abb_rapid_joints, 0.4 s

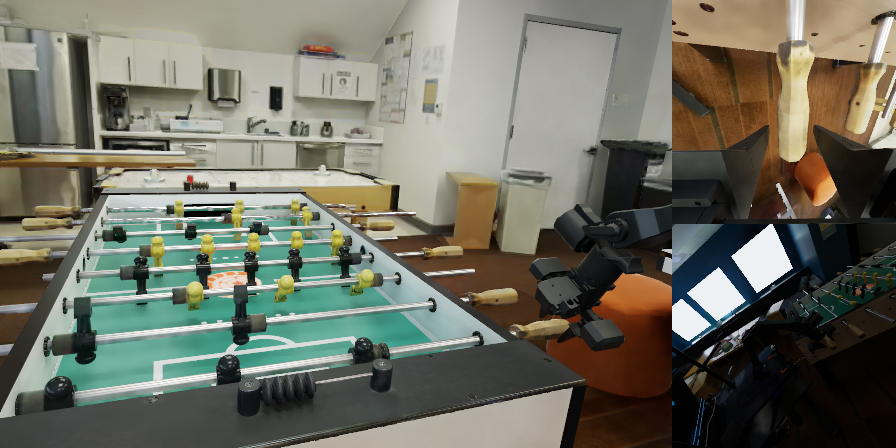R joints -33 118 89 -34 0 -92, 416 -273 86, 38 -24 -89, 76 -47 45, 52. Camera 271 600 456, 59 -77 -25, -78 -62 6
MoveAbsJ [-33.3,118.5,89.3,-34.0,-0.3,-91.6], vmax, fine, tool0;
g_MoveTo 51.7;

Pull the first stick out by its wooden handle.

MoveAbsJ [-33.4,119.9,89.8,-33.0,0.0,-91.5], vmax, fine, tool0;
g_MoveTo 52.4;
